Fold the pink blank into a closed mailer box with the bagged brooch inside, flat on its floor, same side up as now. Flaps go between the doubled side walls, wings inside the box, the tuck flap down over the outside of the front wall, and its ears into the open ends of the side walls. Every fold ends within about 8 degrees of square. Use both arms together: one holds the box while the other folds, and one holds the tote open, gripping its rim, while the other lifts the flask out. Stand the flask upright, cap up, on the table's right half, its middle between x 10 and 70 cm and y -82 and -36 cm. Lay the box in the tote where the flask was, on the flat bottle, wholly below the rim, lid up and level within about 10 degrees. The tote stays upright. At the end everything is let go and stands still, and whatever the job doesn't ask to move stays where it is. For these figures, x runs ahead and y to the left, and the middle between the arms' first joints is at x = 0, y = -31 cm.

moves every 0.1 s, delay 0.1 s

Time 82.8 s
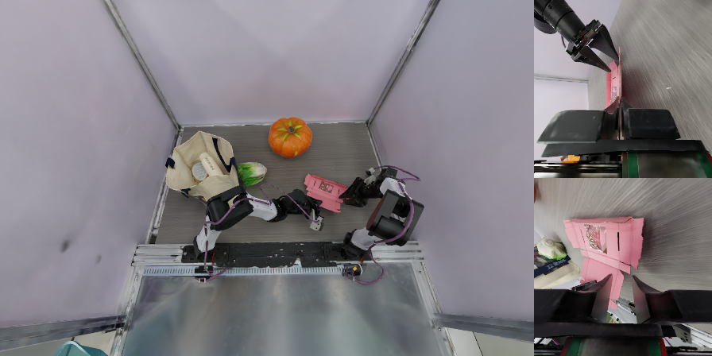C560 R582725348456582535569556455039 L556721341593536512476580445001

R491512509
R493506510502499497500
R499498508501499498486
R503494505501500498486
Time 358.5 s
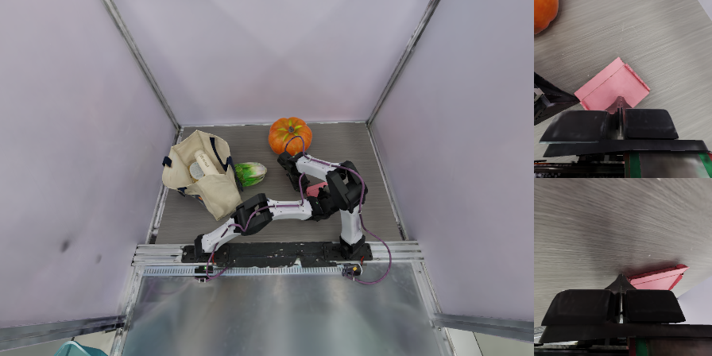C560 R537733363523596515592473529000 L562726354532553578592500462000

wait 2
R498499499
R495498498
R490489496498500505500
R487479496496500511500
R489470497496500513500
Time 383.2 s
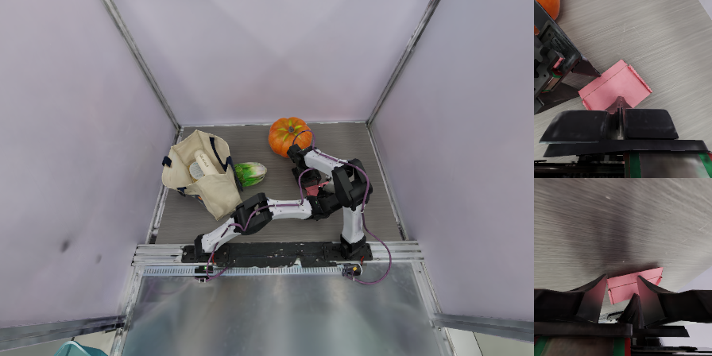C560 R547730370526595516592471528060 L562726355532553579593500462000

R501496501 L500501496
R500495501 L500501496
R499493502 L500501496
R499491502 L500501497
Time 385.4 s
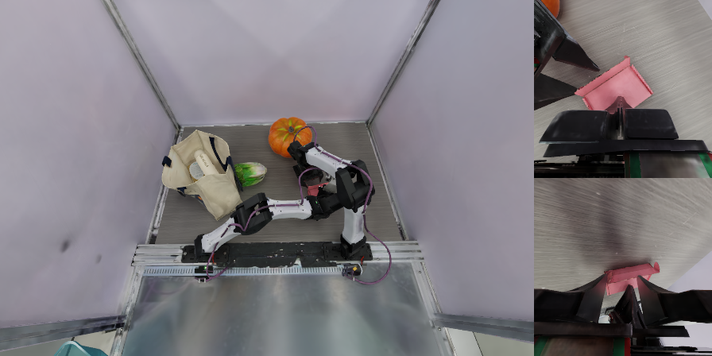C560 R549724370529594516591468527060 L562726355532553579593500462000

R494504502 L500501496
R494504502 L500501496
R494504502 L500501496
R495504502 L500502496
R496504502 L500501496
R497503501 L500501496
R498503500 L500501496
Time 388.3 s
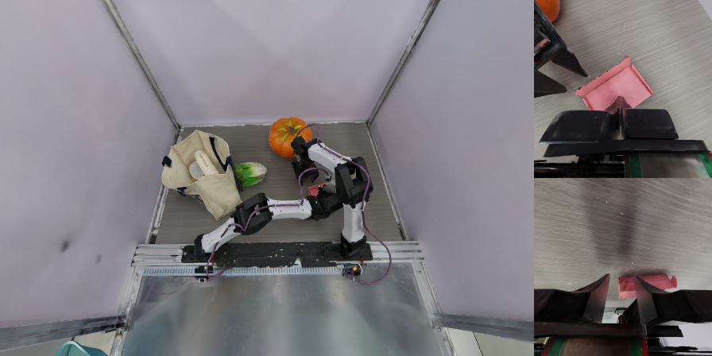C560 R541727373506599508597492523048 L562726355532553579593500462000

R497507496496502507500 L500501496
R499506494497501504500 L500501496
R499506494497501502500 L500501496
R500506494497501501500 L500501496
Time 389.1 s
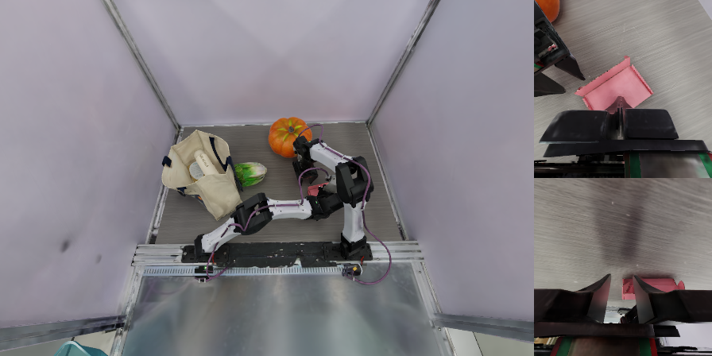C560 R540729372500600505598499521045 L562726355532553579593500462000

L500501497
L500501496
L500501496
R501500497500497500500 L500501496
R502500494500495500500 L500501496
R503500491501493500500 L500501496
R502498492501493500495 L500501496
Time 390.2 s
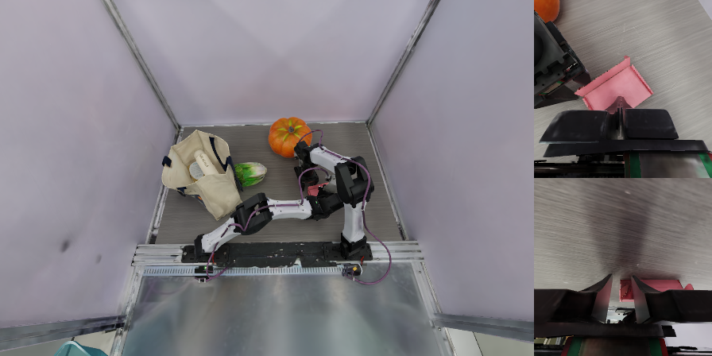C560 R542733367501600501597499523037 L562726355532553579593500462000

R497486503505496502493 L500501496
R497486504504496502489 L500501496
R497486504504496502493 L500501496
R497487504504497502488 L500501496
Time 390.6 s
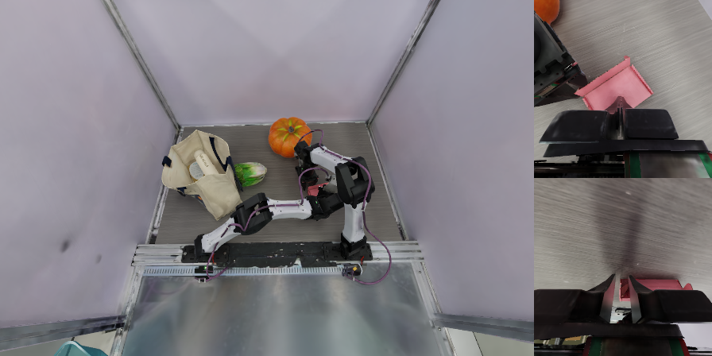C560 R542732368501600502597499524025 L562726355532553579593500462000

R497490504503497501492 L500501496
R497490504503498501489 L500501496
R497490504503498501493 L500501496
R497490504503498501495 L500501496
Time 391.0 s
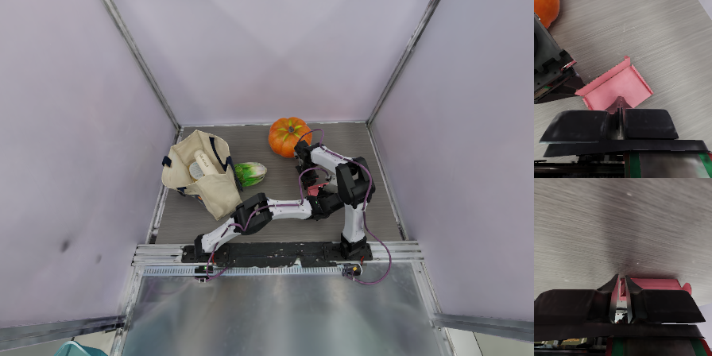C560 R542732368500600502597499525012 L562726355532553579593500462000

R497491505503498501500 L500501496
R497492505503498501500 L500501496
R498494505 L500501496
R498496504 L500501496
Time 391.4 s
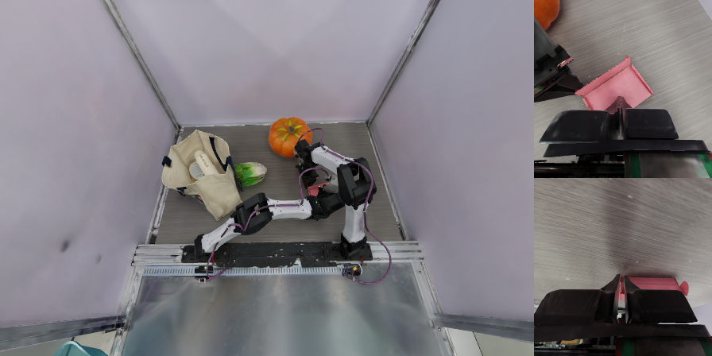C560 R542730368499600504597500526008 L562726355532553579593500462000

R498497503501500500492 L500501496
R499499502501500500492 L500501496
L500501496
L500502496
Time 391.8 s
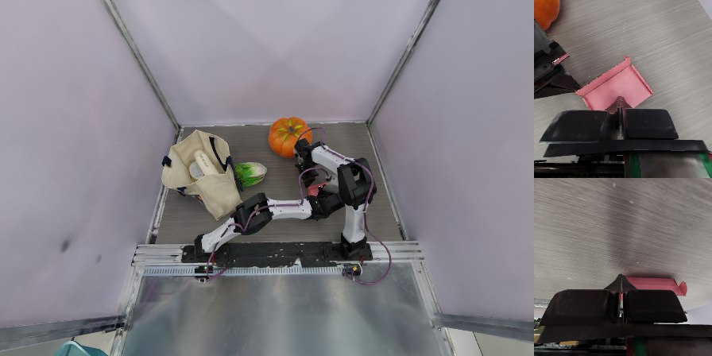C560 R541729369498600505596500526001 L562726355532553579593500462000

L500502496
L500501496
L500501497
L500501496
L500501496
L500501496
L500501496
L500501496
L500502496
L500501496
L500501496
L500501496
R501500500500500500514 L500502496
R500500500500500500510 L500502496
R501500500500500500509 L500501496
R500500499 L500501496
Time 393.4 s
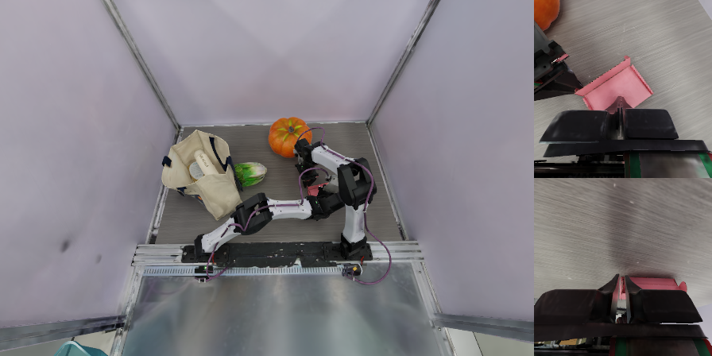C560 R541729369498600505596500526012 L562726355532553579593500462000

L500501496
L500501496
R501501499499500500510 L500501496
R501501499499500500510 L500501496
R500501499499500500508 L500501497
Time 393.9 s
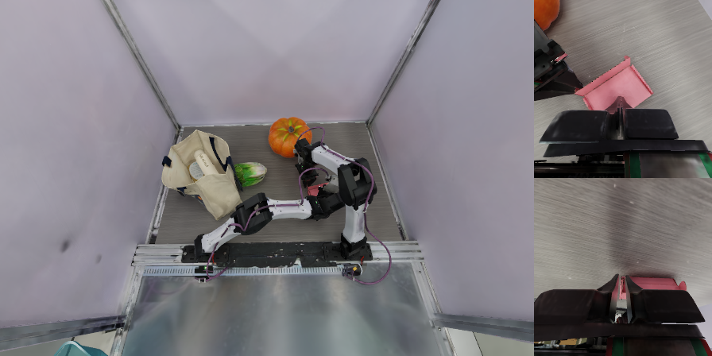C560 R541729369498600505596500526017 L562726355532553579593500462000

L500501497
L500501496
L500501496
L500501496
L500501497
L500501496
L500501496
L500501496
L500501496
L500501496
L500501497
R499501500500496500500 L500501496
R499501499500491500500 L500501496
R498501498500487500495 L500501496
R497501498500484500495 L500501496
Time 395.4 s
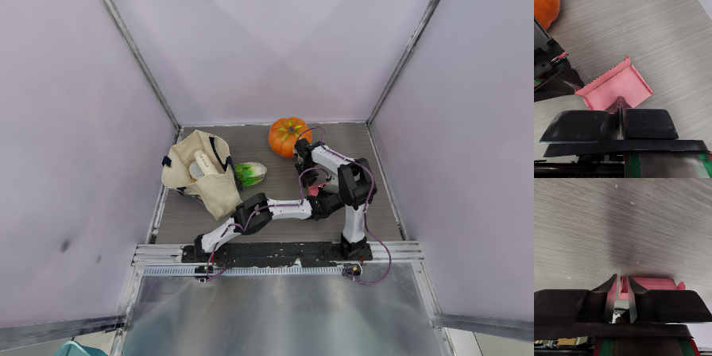C560 R541729369498600506596500529021 L562726355532553579593500462000

R497501498500488500489 L500501496
R498501499500492500492 L500501496
R499501499500495500494 L500501496
R499501499500497500500 L500501496
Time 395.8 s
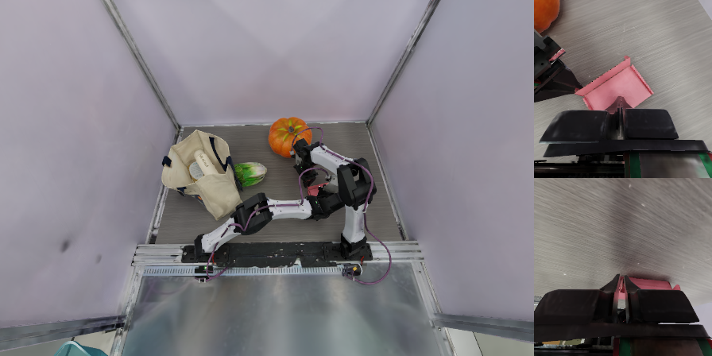C560 R541729369498600506592500539009 L562726355532553579593500462000

R499501499 L500501497
R499501499 L500501496
R498501499500498500492 L500501496
R499501499500499500492 L500501496
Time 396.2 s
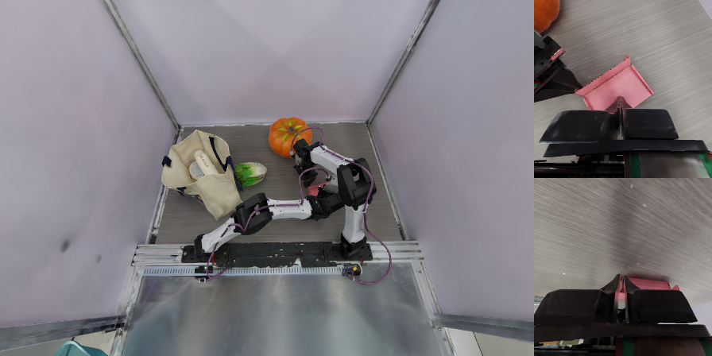C560 R541729369498600506592500540006 L562726355532553579593500462000

L500501496
L500501496
L500501496
L500502496
L500501497
L500501496
L500501496
L500501496
L500501496
L500501496
R500501499499500500514 L500501496
R501501499499500500509 L500501496
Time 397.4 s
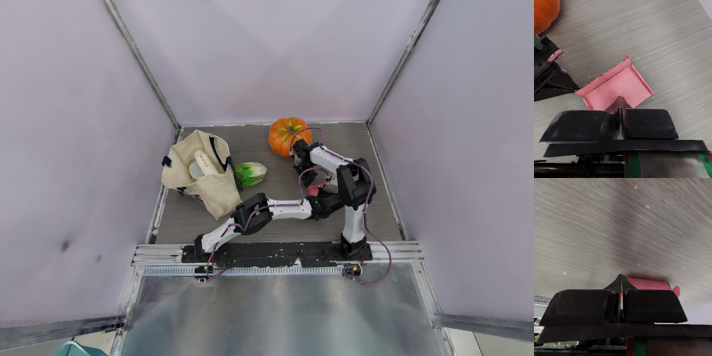C560 R541729369498600506591500541002 L562726355532553579593500462000

R501501499499500500508 L500501496
L500501497
L500501496
L500501496
L500502496
R500501499499500500509 L500501496
R500501499499500500509 L500501496
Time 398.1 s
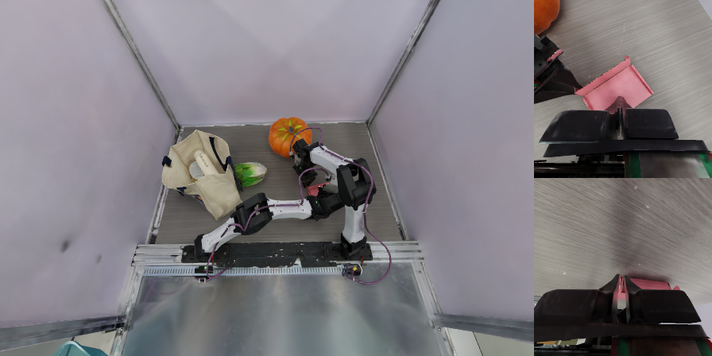C560 R541729369498600506591500541012 L562726355532553579593500462000

R500501499499500500507 L500501496
L500501496
L500501496
L500501497
L500501496
L500501496
L500501496
L500501497
L500501497
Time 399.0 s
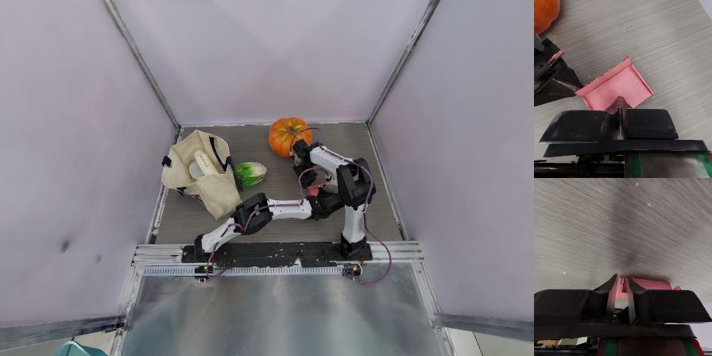C560 R541729369498600505591500541019 L562726355532553579593500462000

L500501496
L500501496
L500501496
L500501496
L500501496
L500501496
L500501496
R499499501501498500490 L500501497
R499499502501496500490 L500501496
R499499502501496500484 L500501496
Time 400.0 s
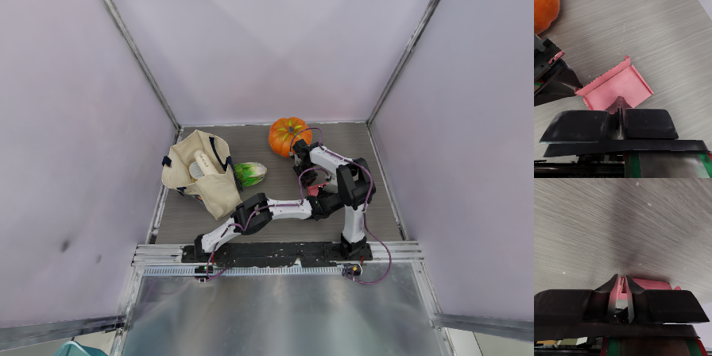C560 R541729369498600505591500542013 L562726355532553579593500462000

R499499502501498500491 L500501496
R499499502 L500501496
L500501496
L500502496
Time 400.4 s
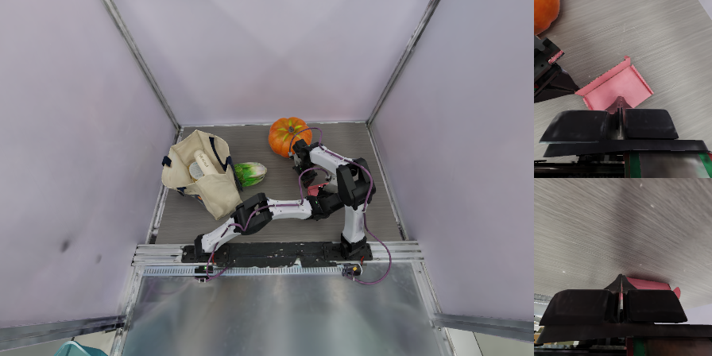C560 R540729369497600504590501544001 L562726355532553579593500462000

L500501496
L500502496
L500501497
L500501497
L500501496
L500501496
L500501496
L500501496
L500501496
L500501496
L500501496
L500501496
L500501497
R500499501501500500514 L500501496
R500499501500500500509 L500501496
R500499501500500500508 L500501496
R500501498 L500501496
R501503496 L500501497
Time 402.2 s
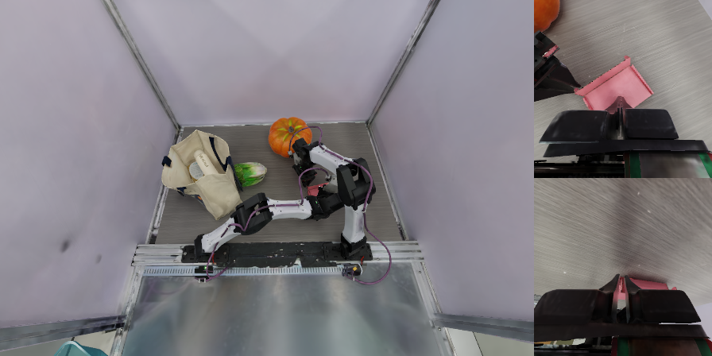C560 R540729370497600506590500544011 L562726355532553579593500462000

R501503496 L500501496
R501503496 L500501496
R501503496498500500509 L500501496
R501503496498500500509 L500501496
R501503496499500500507 L500501497
R501503496 L500501496
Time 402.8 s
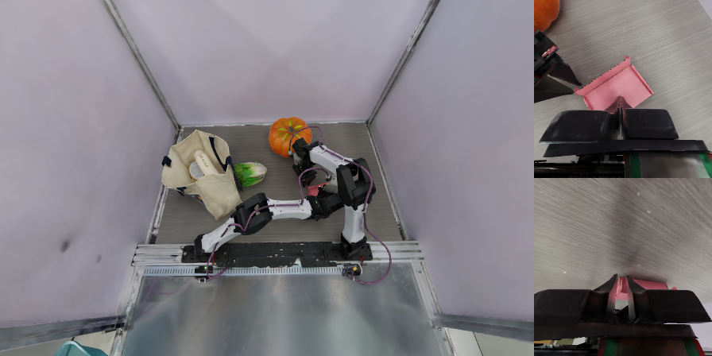C560 R540728370497600506590500544018 L562726355532553579593500462000

R501503496 L500501496
R501502497 L500502496
R500501498 L500501496
L500501496
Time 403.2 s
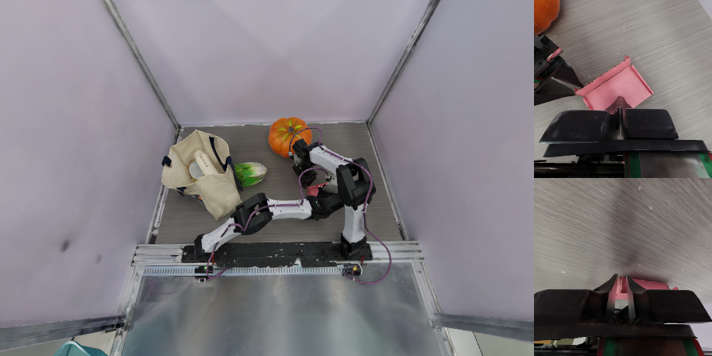C560 R541729369497600505590500544019 L562726355532553579593500462000

L500501496
L500501496
L500501496
L500501496
L500501496
L500501497
R498496505 L500501497
R496493510 L500501496
R496490512500502500500 L500501496
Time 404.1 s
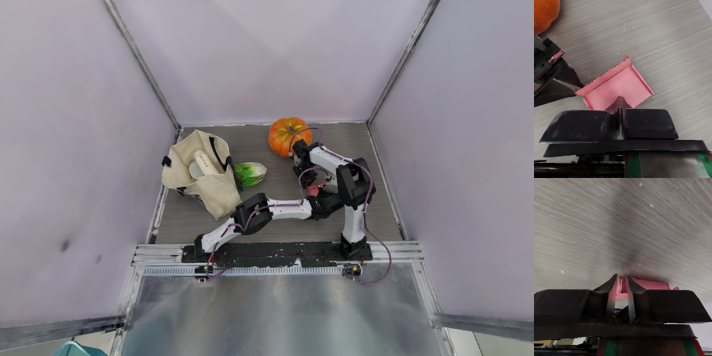C560 R541729369498600505590500544019 L562726355532553579593500462000

R497488515501504500500 L500501496
R510489513500507500500 L500501497
R523492511499510500500 L500501496
R535494511499513500500 L500501496
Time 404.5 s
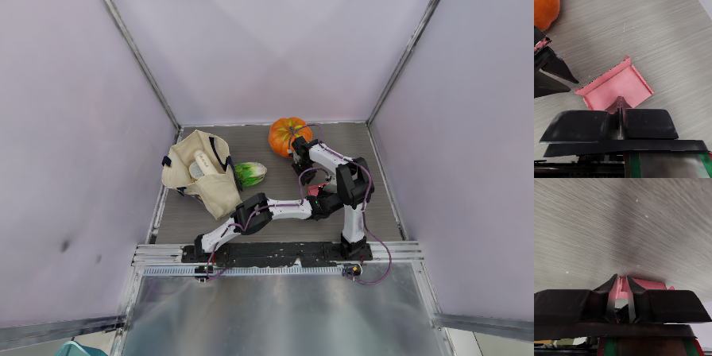C560 R540727371497600506590500543019 L562726355532553579593500462000

R544494514500515500500 L500501496
R545495512500513500500 L500501496
R542497509500511500500 L500501496
R528497505500506500500 L500501497
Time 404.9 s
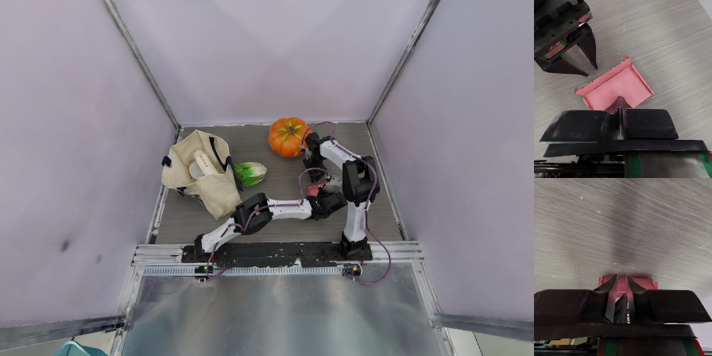C560 R553727376498600505596500530019 L562726355532553579593500462000

R524498503500504500500 L500501496
R521499504 L500501496
R523500504501502500500 L500501496
R519500504 L500501496
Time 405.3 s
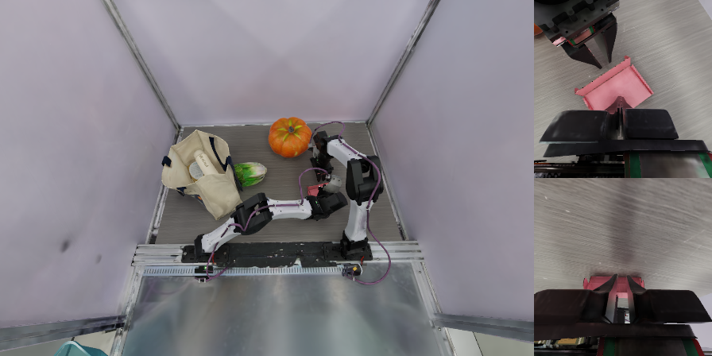C560 R560728377499600504597500525019 L562726355532553579593500462000

R516500504501502500505 L500501496
R513499505502502501505 L500501497
R512499505 L500501496
R513500506 L500502496
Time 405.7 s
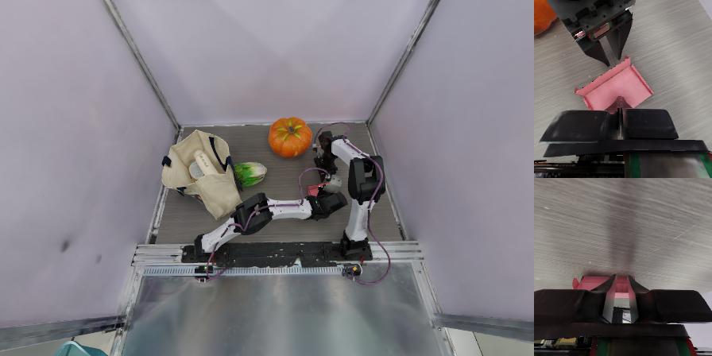C560 R565728377500600503597500523023 L562726355532553579593500462000

R512500505 L500501496
R511500506501501501500 L500501496
R511500505 L500501497
R508500504 L500501497
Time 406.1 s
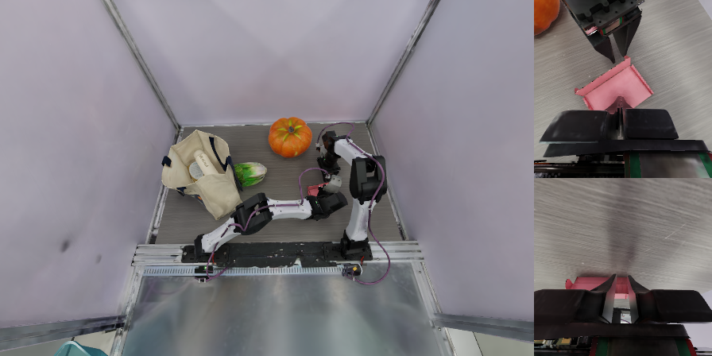C560 R568729377500600504598500522023 L562726355532553579593500462000

R505500504 L500501497
R502500504 L500501496
R502500504 L500501496
R502500504 L500501496
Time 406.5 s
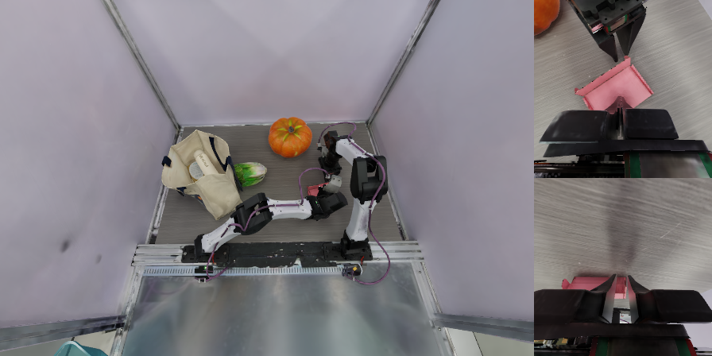C560 R570729378500600504598500522023 L562726355532553579593500462000

R501500504 L500501496
R501500504 L500501496
R501500504 L500501496
R500500504 L500501496
R500499504 L500501496
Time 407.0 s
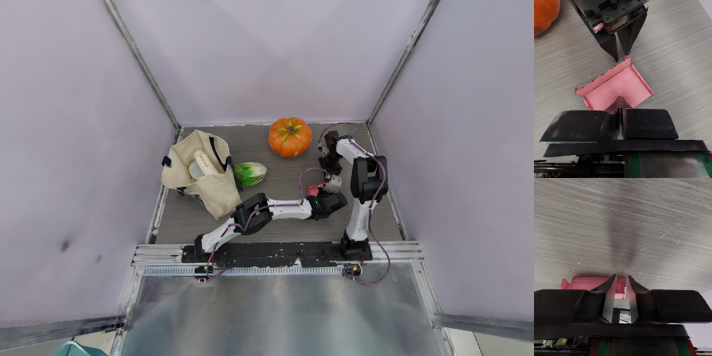C560 R570729378499600504598500521023 L562726355532553579593500462000

R500498504 L500501496
R500497503 L500501496
R500498502 L500501496
L500501496
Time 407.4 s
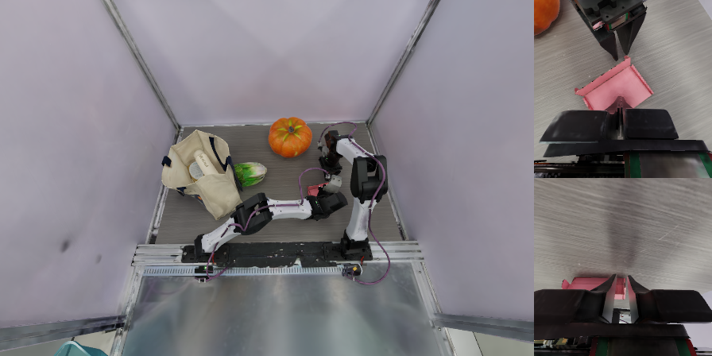C560 R570729378499600504598501521023 L562726355532553579593500462000

L500501496
R494498500 L500501496
R487497499 L500502496
R473497496 L500502496
R461497492 L500501496
R465498492 L500501496
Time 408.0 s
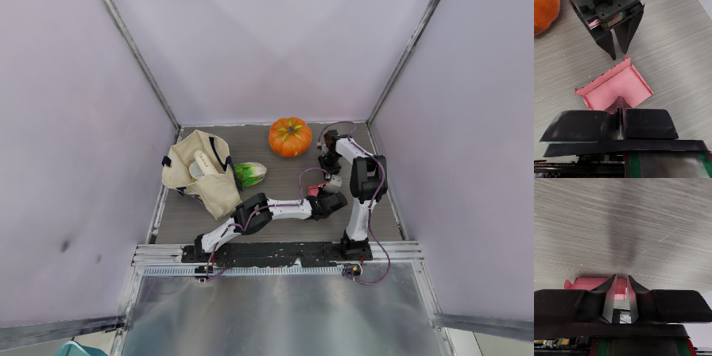C560 R567728379498600505598501522023 L562726355532553579593500462000

R462498491 L500501496
R465498491501504499500 L500501497
R468498491501505499500 L500501496
R468498491501504499500 L500501496
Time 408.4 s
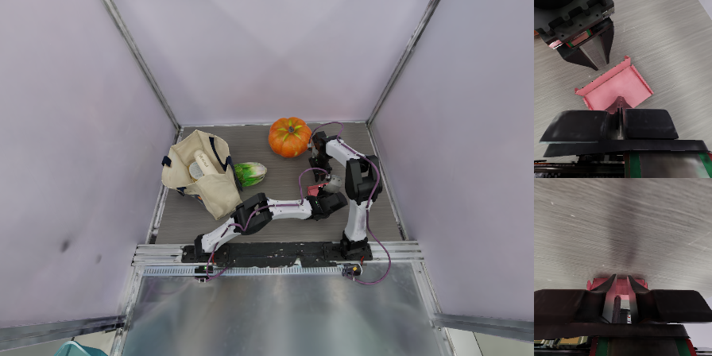C560 R556728377498600504597501524023 L562726355532553579593500462000

R471498491500504499500 L500501496
R476498493500504499500 L500501497
R479498494500504499500 L500501496
R483500495500503498500 L500501496
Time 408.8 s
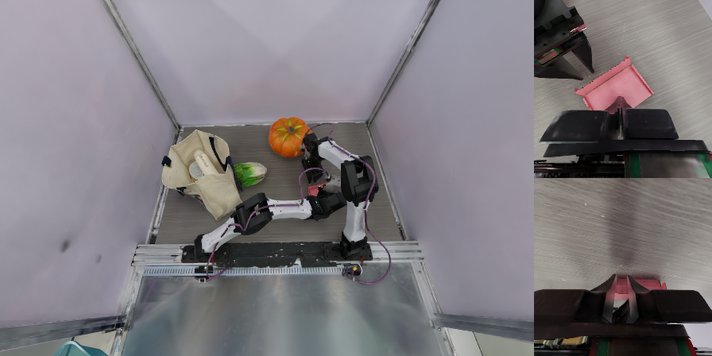C560 R548728375497600505597502523023 L562726355532553579593500462000

R486502494500503498500 L500501496
R488503494500503498500 L500501496
R489503494500503498500 L500501496
R490503494499502498500 L500501496
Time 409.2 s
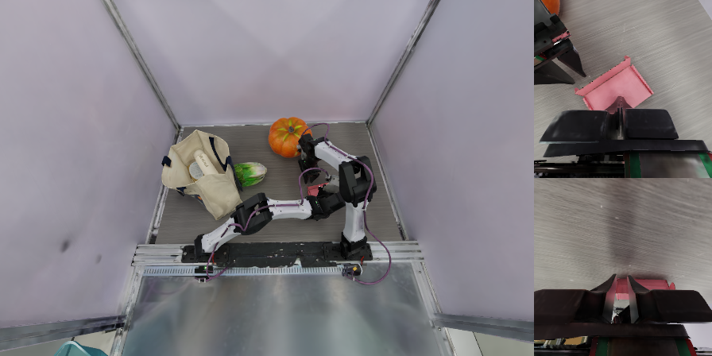C560 R543728374496600505597502522023 L562726355532553579593500462000

R490504493499502497500 L500501496
R493504494499502497500 L500501496
R495503495500502497500 L500501496
R497502497500502498500 L500501496
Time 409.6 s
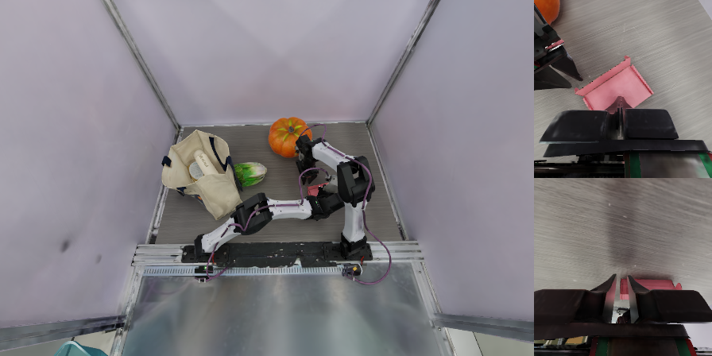C560 R541728373497600505598502522023 L562726355532553579593500462000

R499502497500502498500 L500501496
R499501497500502497500 L500501496
R499502497500502497500 L500501496
R499501497 L500501496
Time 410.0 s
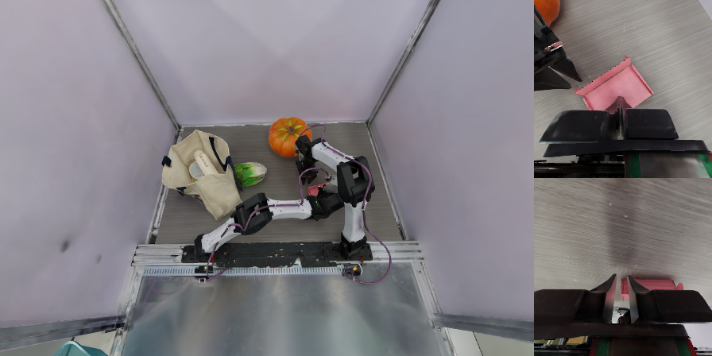C560 R541728373497600505598502521023 L562726355532553579593500462000

R500501498 L500501496
R501501498 L500501496
R502501499 L500501496
R502501499 L500501496
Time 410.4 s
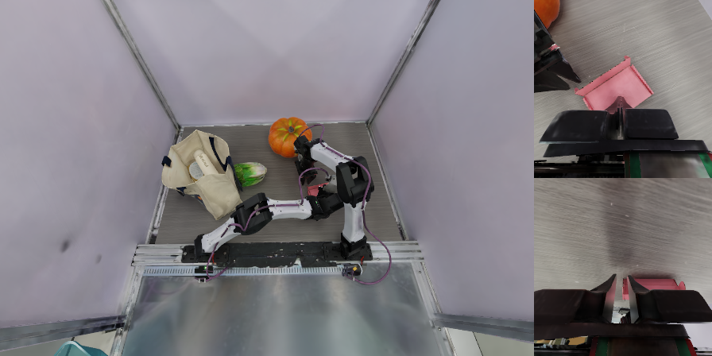C560 R540728373499600506598500520023 L562726355532553579593500462000

L500502496
L500501497
L500501496
L500501496
L500501496
L500501496
L500502496
L500502497
L500501497
R503501497499503500500 L500501496
R505502495499508500500 L500501496
R507502493499511500500 L500501496
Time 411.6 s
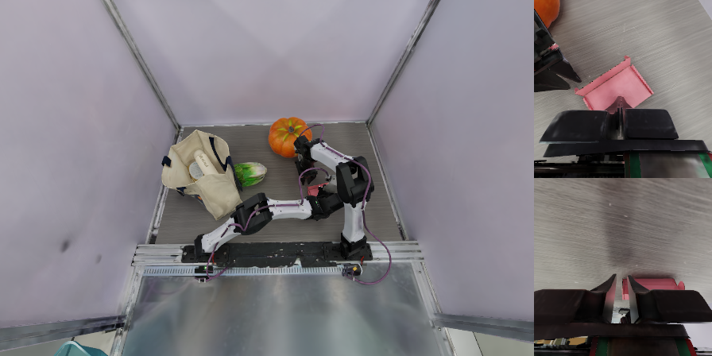C560 R540729372499600505598500519023 L562726355532553579593500462000

R507501492500514500495 L500501496
R506498493501516501495 L500501496
R504495498503513501488 L500501496
R503491503504510502491 L500501496
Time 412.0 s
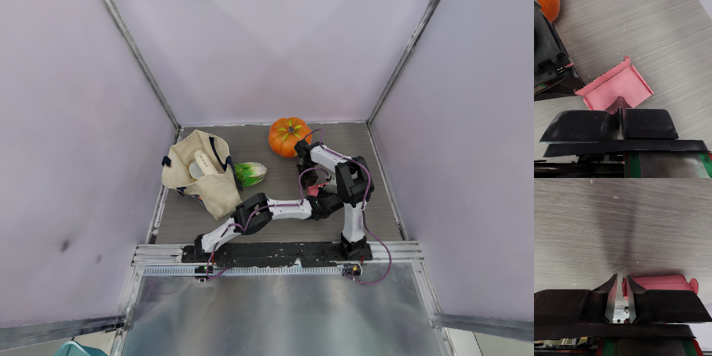C560 R542732368501600500599499510018 L562726355532553579593500462000

R501488506505506502493 L500501496
R502488506505504502500 L500501496
R502488505505503502500 L500501496
R502488505505503502500 L500501496
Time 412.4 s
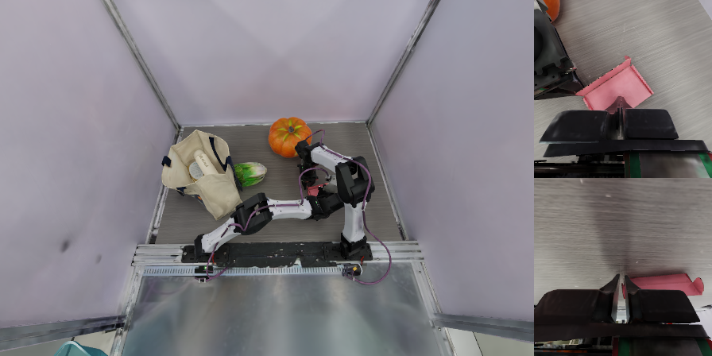C560 R542732368501600501600499506010 L562726355532553579593500462000

R502489505504503501490 L500501496
R501494503503502501490 L500501496
L500501497
L500502496
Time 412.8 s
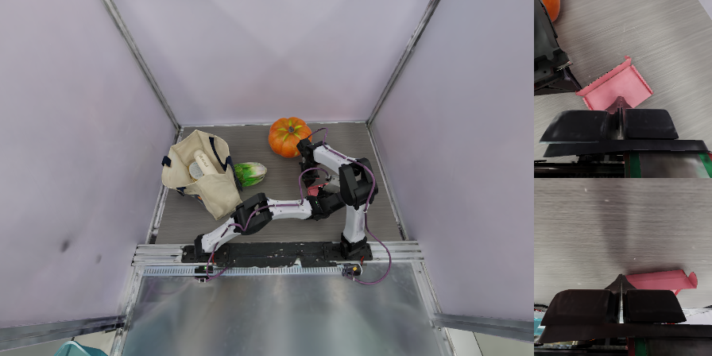C560 R542729369500600505600500503000 L562726355532553579593500462000

L501501496
L501501496
L500501496
L500501496
L501501496
L501501496
L500501496
L500501497
L500501497
L501501496
L501501496
L501501496
L500501497
L501501496
R500500500499500499514 L501501496
R500500500500500499510 L501501496
R500500500500500500508 L500501497
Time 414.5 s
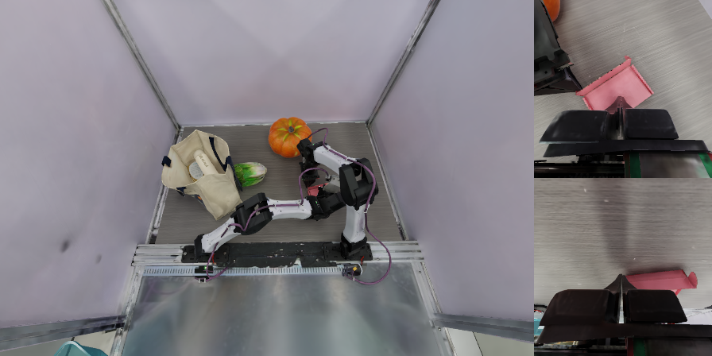C560 R542729369500600505600500503006 L562726355532553579593500462000

L500501497
L501501496
L501502496
R500500499499500500510 L501501496
